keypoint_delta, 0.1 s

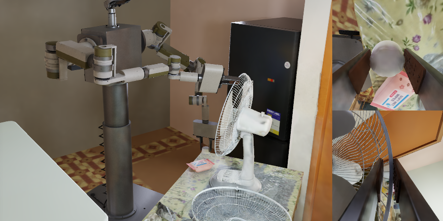R 325 475 1696, 99 11 9, 14 -89 -43, 12. L 232 973 2018, 5 100 1, 87 -4 -49, 46. Camera 1042, 0 34 94, 100 0 0

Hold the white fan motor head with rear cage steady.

R500500500502489494498511505 L508500502452502520530497474
